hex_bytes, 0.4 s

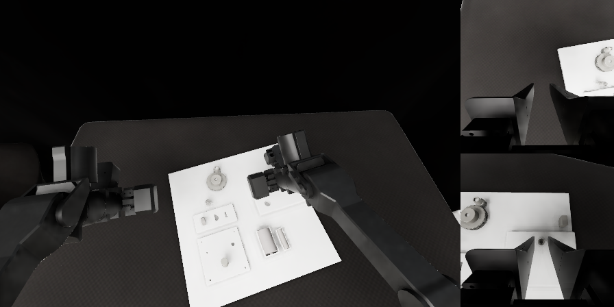R 111 545 276, -16 85 50, 95 0 30, 22. L -268 485 182, -6 91 42, 99 0 13, 26. Camera 605, -3 84 55, 100 3 0

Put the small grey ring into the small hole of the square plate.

7C580485E800800800BBE800800800800800800AD7
